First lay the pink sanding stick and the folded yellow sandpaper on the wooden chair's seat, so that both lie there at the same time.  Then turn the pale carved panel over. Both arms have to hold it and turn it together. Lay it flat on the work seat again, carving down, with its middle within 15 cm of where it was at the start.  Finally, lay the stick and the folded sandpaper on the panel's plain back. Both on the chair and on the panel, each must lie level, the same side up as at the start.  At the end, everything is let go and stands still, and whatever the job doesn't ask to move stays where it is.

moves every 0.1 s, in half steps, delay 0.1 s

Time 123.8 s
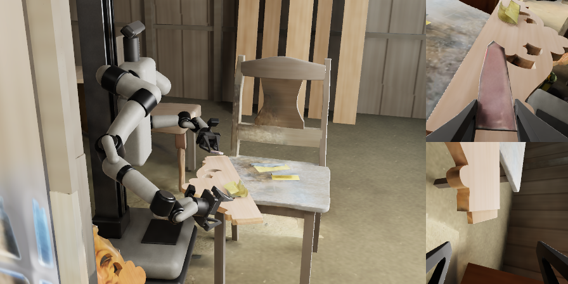C520 R507688602575540553543410506086e412640617 L499691741526533409407483467036e396664777

L520498429504516498500
L522498431506514499500e546500535
L527498435510514497500e553498538
L529500434513514494500
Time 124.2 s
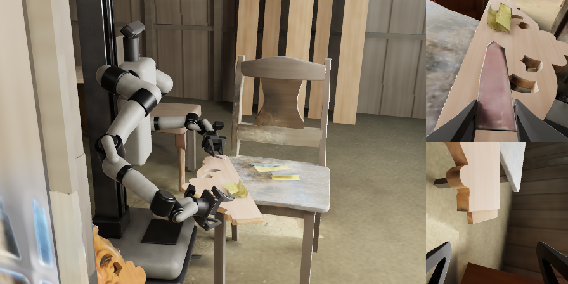C520 R507688602575540553543410506086e412640617 L504691727517536408404486476036e404665781

L529498438513512494500
L530496444517510492500
L527496451519508492500
L520498464515506494500
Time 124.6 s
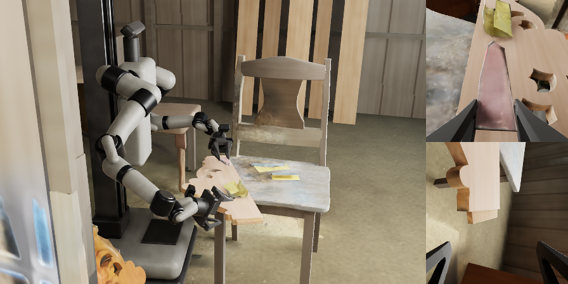C520 R507688602575540553543410506086e412640617 L509690715513545412402494482036e415665785

L513508470512502497500
L507516475512500497500e528492515
L501518476510500499500e524490515
L502520486510500501500
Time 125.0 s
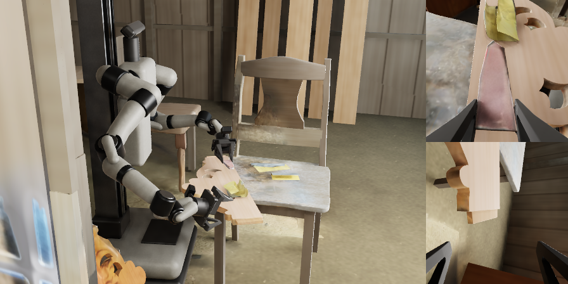C520 R507688602575540553543410506086e412640617 L512690709514551415401499483036e421664786

L501518488508500501500
L499516488
L499514490504500502500
L499514490504500502500
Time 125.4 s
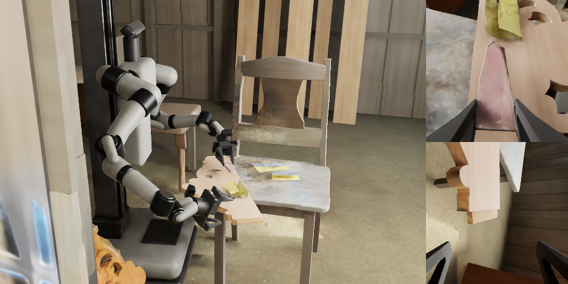C520 R507688602575540553543410506086e412640617 L512693707514555417401500483036e424664787

L499512490504500502500
L499514490504500502500e515492510
L497512492e513492513
L496510498
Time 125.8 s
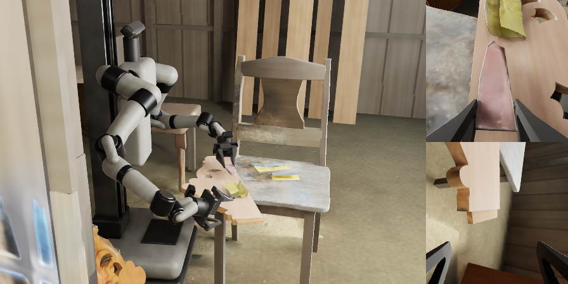C520 R507688602575540553543410506086e412640617 L513693706515556419402502483036e426663787

L494510499
L494508499
L494508497
L494508497
L494506499
hold
